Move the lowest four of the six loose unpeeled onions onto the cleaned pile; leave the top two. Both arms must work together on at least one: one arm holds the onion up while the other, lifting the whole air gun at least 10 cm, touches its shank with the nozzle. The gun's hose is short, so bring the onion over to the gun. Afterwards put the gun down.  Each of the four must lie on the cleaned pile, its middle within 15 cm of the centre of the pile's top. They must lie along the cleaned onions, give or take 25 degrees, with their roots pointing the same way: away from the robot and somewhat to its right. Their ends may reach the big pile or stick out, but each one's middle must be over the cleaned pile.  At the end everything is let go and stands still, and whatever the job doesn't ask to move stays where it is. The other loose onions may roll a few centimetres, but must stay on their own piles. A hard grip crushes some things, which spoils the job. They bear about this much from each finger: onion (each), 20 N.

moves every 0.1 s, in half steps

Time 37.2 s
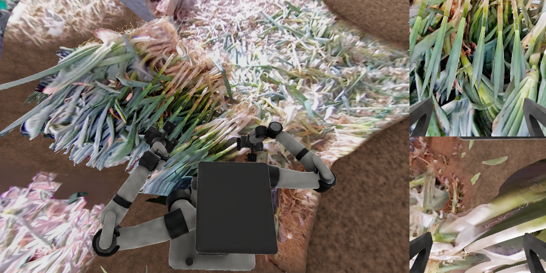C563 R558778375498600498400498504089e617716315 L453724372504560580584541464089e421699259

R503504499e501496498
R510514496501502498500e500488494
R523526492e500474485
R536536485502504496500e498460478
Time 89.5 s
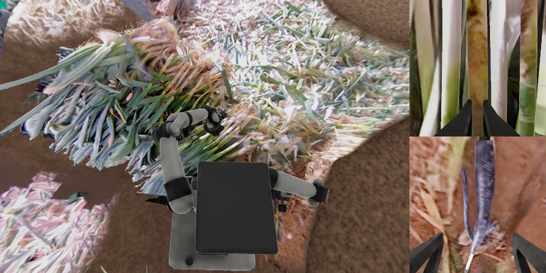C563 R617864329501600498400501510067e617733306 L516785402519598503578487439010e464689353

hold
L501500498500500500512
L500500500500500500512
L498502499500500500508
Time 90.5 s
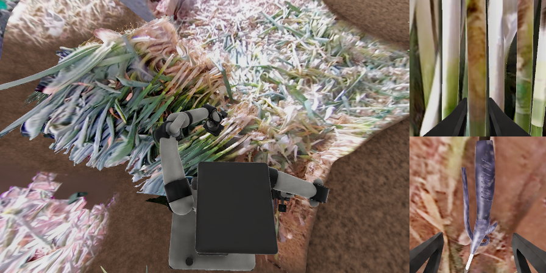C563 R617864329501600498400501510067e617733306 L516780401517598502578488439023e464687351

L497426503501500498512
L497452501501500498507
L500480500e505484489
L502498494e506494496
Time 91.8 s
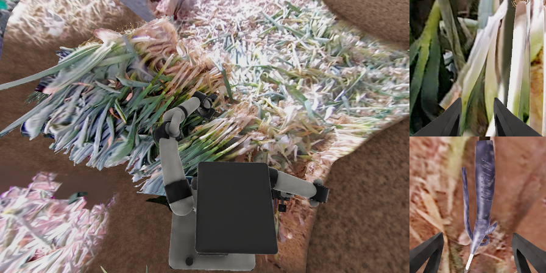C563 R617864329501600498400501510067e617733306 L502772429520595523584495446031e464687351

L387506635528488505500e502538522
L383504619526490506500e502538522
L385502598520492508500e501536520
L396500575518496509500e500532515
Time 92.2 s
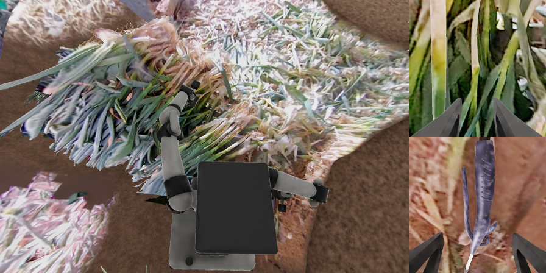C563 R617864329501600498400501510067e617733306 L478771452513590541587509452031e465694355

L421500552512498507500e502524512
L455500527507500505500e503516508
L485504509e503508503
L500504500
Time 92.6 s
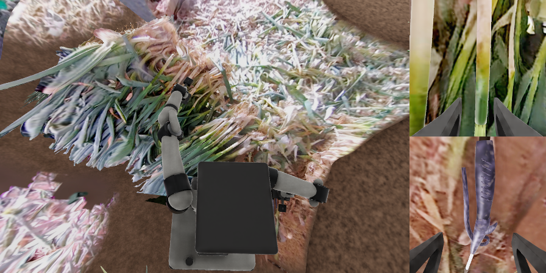C563 R617864329501600498400501510067e617733306 L469770457510589546587514454031e465696356

L506504500
hold
hold
L498504499
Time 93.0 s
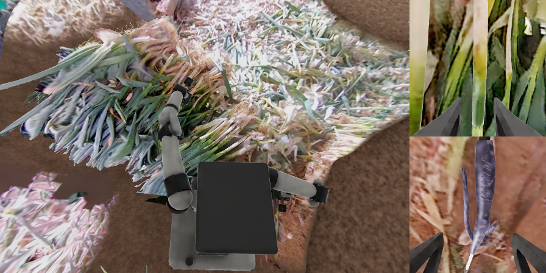C563 R617864329501600498400501510067e617733306 L470770457510589545587514453031e465696356

L498504499
hold
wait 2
L501516507
L506530513499502502500
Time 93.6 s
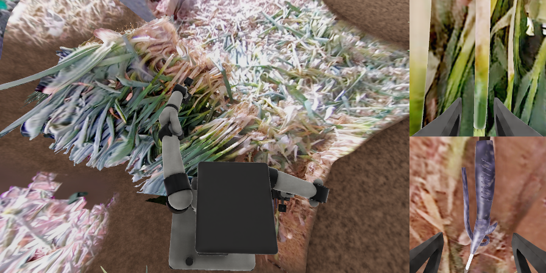C563 R617864329501600498400501510067e617733306 L469772458510588546587514453031e466698357

L509532510
L514528508
L509520510
L506516511
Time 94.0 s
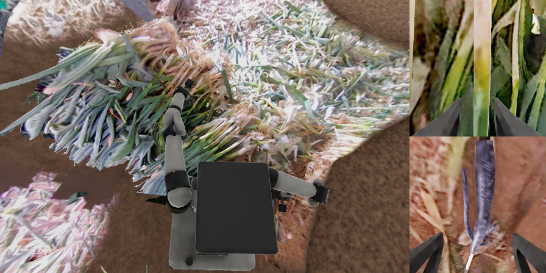C563 R617864329501600498400501510067e617733306 L469777460509589545587515453031e469703359

L508516507
L510512506
L509506504
L507506505
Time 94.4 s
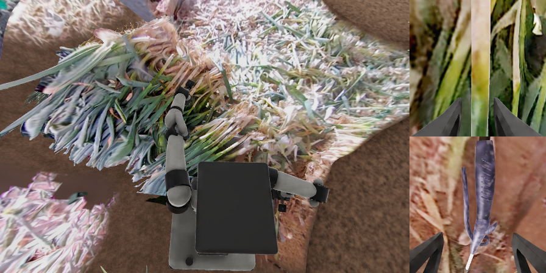C563 R617864329501600498400501510067e617733306 L470780461509589545587515452031e471705360

L506508507
L506510507
L507506503501502498495
L506500500501502498495
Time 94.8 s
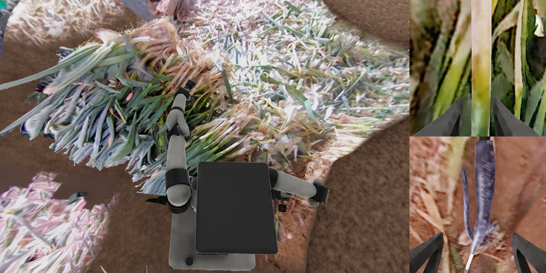C563 R617864329501600498400501510067e617733306 L471781462510589545586515452028e472707361

L504498500501500498492
L502498501500500500492
L502498501500500500492
L500496500500500500492
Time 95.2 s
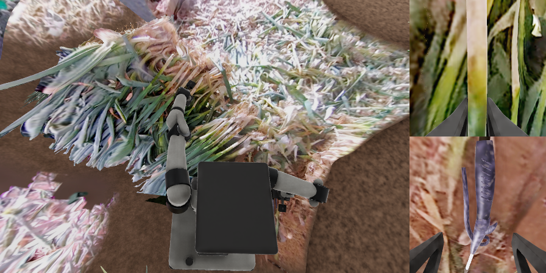C563 R617864329501600498400501510067e617733306 L471782462510589545586515451017e472707361

L500498500500500500492
L502498501500500500493
hold
hold
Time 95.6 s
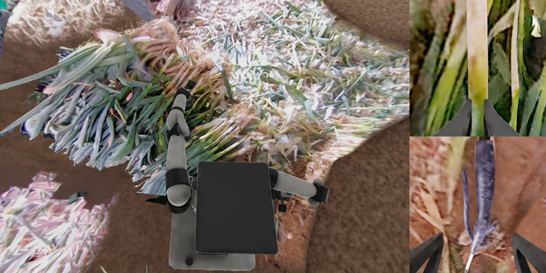C563 R617864329501600498400501510067e617733306 L472782462510589545586514451010e472707360

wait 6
L501474498501498498500
L503448497
L521444476496502498500
L527456455494504500500
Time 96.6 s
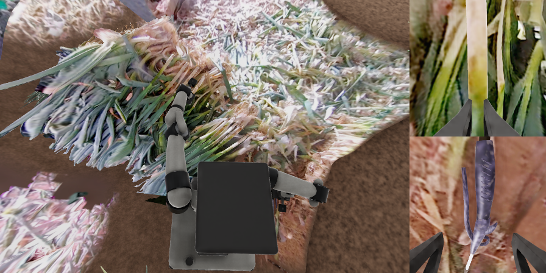C563 R617864329501600498400501510067e617733306 L476774459513590542585512449010e470701358

L527472444493506501500
L521480442492504503500
L520484441491504505500
L519484443492504503500
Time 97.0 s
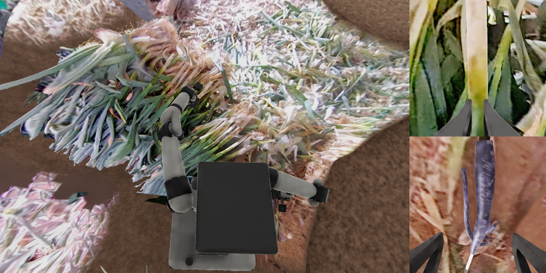C563 R617864329501600498400501510067e617733306 L483771446514592536583509444010e465691354

L525494439492504503500
L521500437492504503500
L520506439492504503500
L520508439492504503500
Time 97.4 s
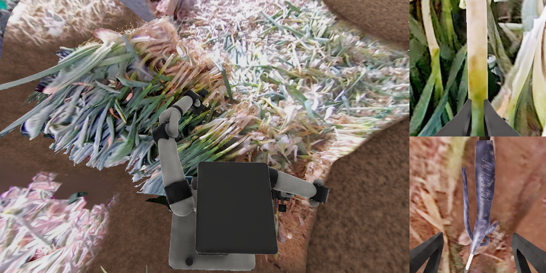C563 R617864329501600498400501510067e617733306 L490772434515594530580506440010e463685350

L523510438492504503500
L524510441492504503500
L525514443492504503500
L525520443492504503500
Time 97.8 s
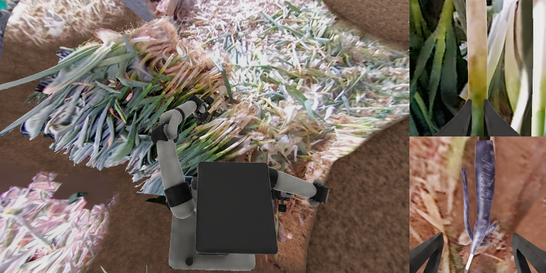C563 R617864329501600498400501510067e617733306 L497774422515596523577503437010e462682347

L524522447492504503500
L514514467495502502500
L511514479497500503500
L511518479497502503500
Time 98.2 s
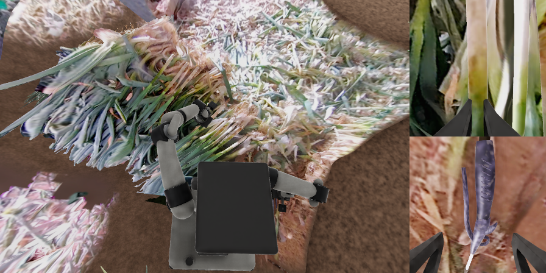C563 R617864329501600498400501510067e617733306 L500777416515597520576501435010e462682347

L512520475495502502500e493512508
L513520477495502502500e492514510
L514516482
L502516486497502503500
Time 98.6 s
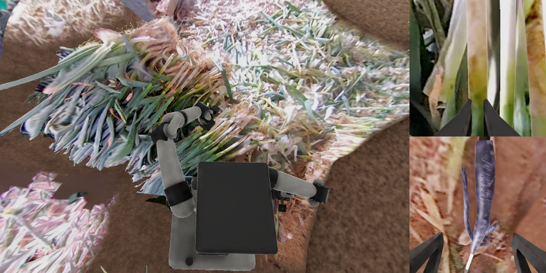C563 R617864329501600498400501510067e617733306 L504780412515597517575500434010e462683348

L505512487
L508512486
L508512486496500500500
L505512489
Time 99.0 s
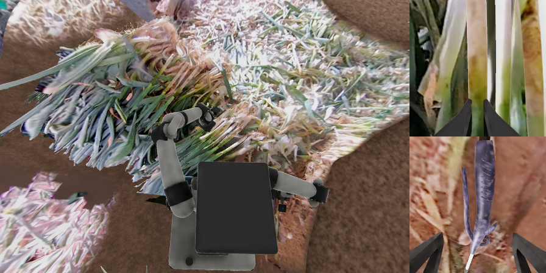C563 R617864329501600498400501510067e617733306 L505781410515598516575500433010e462683348

L504510491
L500506494
L500504496
L499504497
L500504496
L500504496
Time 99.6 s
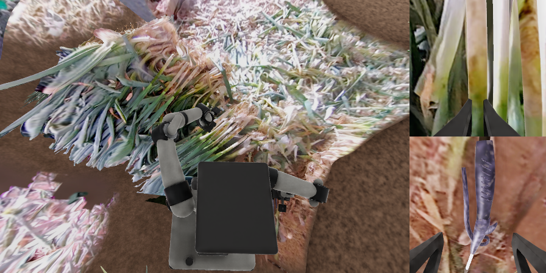C563 R617864329501600498400501510067e617733306 L505781410515598515575499434010e462684348

L499504497
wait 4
L499506497499502502500
L499512497
L501516498499504502500
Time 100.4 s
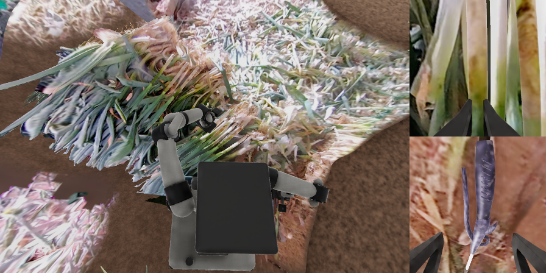C563 R617864329501600498400501510067e617733306 L505783409514598514574499433010e463684349

L498516499
L500514500
L501514503
L498514504
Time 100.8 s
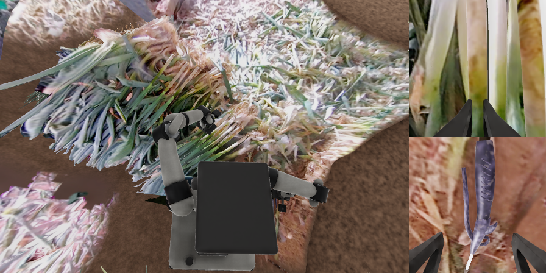C563 R617864329501600498400501510067e617733306 L506786408514598513574499432010e463686350

L498514504502502501500
L498514504
L500500500
L500500500
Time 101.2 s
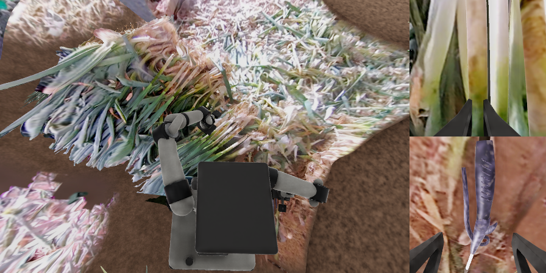C563 R617864329501600498400501510067e617733306 L505787409514598514573500432010e463686350

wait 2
L499500502500500500511
L499500502500500500511
L499500502500500500508
hold
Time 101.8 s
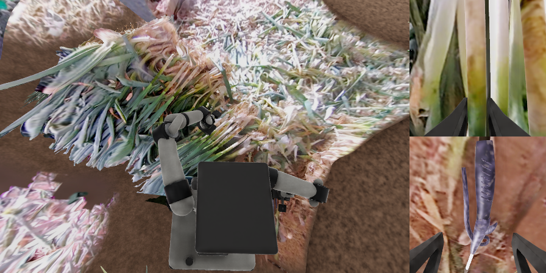C563 R617864329501600498400501510067e617733306 L505787409514598514573500432020e463686350

hold
hold
L499478497
L497456497
